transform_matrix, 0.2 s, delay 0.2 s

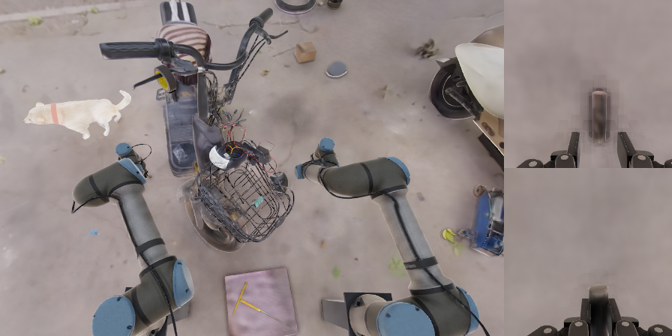R 743 -333 71, 0 0 -100, -99 -15 0, 17. L 704 676 46, -1 0 -100, 89 45 0, 37. Camera 77 21 1467, 43 1 -90, 2 -100 0
right matrix: 0.146 -0.989 -0.002 0.743 -0.989 -0.146 -0.002 -0.333 0.002 0.002 -1.000 0.071; gripper: 0.017
left matrix: -0.455 0.891 -0.005 0.704 0.891 0.455 0.002 0.676 0.005 -0.004 -1.000 0.046; gripper: 0.037

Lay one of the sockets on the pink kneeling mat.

right matrix: 0.221 -0.975 -0.006 0.706 -0.975 -0.221 0.026 -0.336 -0.027 0.001 -1.000 0.100; gripper: 0.000
left matrix: -0.454 0.891 -0.006 0.704 0.891 0.454 0.002 0.677 0.005 -0.004 -1.000 0.046; gripper: 0.036
